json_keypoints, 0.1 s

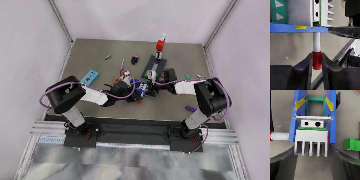R 276 -78 49, 20 84 -51, 97 -25 -3, 59. L 203 -29 59, 43 -74 -52, -16 -63 76, 18. Camera -192 -1 869, 49 1 -87, 4 -100 2
{"right": {"points": [251.7, -177.8, 110.1, 237.7, -67.8, 49.8, 313.9, -87.3, 47.6]}, "left": {"points": [151.1, 59.8, 120.4, 199.5, -41.0, 73.0, 205.8, -17.4, 44.2]}}

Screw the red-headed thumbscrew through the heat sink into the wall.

{"right": {"points": [248.2, -176.5, 109.0, 245.6, -69.9, 47.5, 298.9, -83.6, 46.1]}, "left": {"points": [151.1, 59.8, 120.4, 200.7, -36.4, 67.5, 204.6, -21.9, 49.8]}}
